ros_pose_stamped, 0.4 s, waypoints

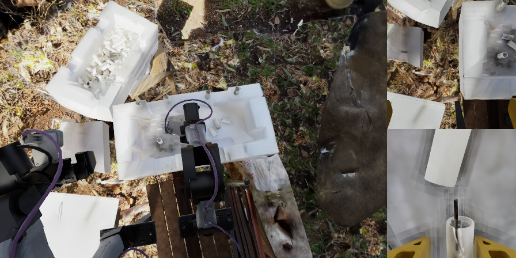R 374 -131 15, 15 17 -97, 93 -35 9, 32. L 275 194 385, 47 0 -88, 0 -100 0, 93. Camera 167 -130 973, 23 -3 -97, -16 -99 0
right_pose: {position: {x: 0.3737, y: -0.1312, z: 0.0151}, orientation: {x: -0.813, y: -0.571, z: -0.112, w: 0.025}}
right_gripper: {position: 0.0321}
left_pose: {position: {x: 0.2749, y: 0.1937, z: 0.3854}, orientation: {x: -0.970, y: 0.000, z: -0.243, w: 0.000}}
left_gripper: {position: 0.0930}

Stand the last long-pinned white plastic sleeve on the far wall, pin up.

right_pose: {position: {x: 0.3833, y: -0.1243, z: 0.0164}, orientation: {x: -0.824, y: -0.558, z: 0.025, w: -0.093}}
right_gripper: {position: 0.0330}
left_pose: {position: {x: 0.2749, y: 0.1934, z: 0.3856}, orientation: {x: -0.970, y: 0.000, z: -0.243, w: 0.000}}
